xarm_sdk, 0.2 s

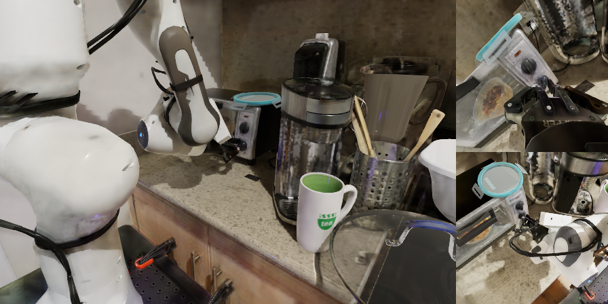R 544 142 91, 94 -9 -33, -28 -75 -59, 25. Camera -73 -379 410, 68 62 -39, 67 -74 -1
arm.set_servo_cartesian([543.5, 142.1, 91.2, -119.0, -47.3, -73.4])
arm.set_gripper_position(242)

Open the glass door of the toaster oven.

arm.set_servo_cartesian([500.6, 157.6, 118.8, -125.6, -41.4, -72.2])
arm.set_gripper_position(228)
